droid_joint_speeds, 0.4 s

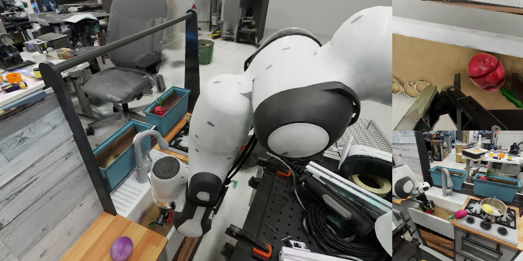R joints 22 76 -14 -93 -1 177 8, 613 65 -65, 19 -17 -97, -19 96 -20, 66. Camera 282 445 695, 39 -70 -60, -87 -49 0

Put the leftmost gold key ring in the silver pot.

[-0.25, 0.00, 0.12, 0.08, 0.00, 0.31, 0.03, 0.28]
